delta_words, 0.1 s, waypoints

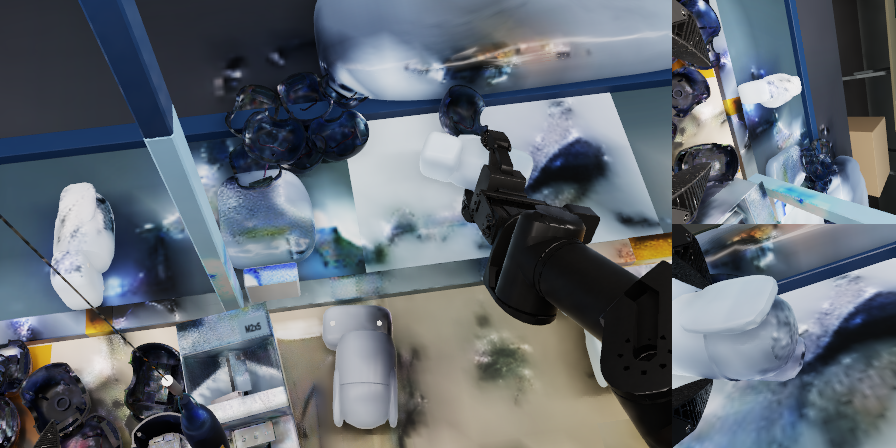R 229 966 570, -5 64 77, -21 75 -63, 86. L -361 781 137, 10 57 82, 99 1 -13, 92. Camera 1014, 0 90 43, 100 0 0

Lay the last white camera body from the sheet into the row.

R right 0 tipaway 0 close 41
